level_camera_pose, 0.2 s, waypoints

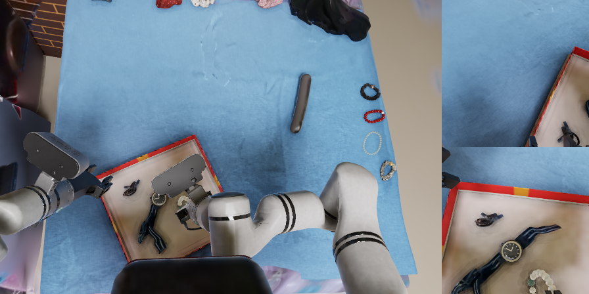R 33 765 75, -12 98 16, 82 1 57, 6. L -171 734 132, 26 88 39, 84 0 -55, 39. Camera 851, 13 96 27, 99 -13 0
R508691269488598516582501557006 L457684283526588539584500445039

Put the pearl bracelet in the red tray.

R511696271488598517583500556000 L451678285526588539583500445039
